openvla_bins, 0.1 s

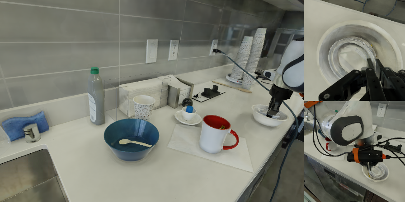R 539 65 752, 7 79 61, -54 54 -64, 11. Camera 393, 8 -90 -43

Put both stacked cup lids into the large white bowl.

128 129 128 128 128 128 31
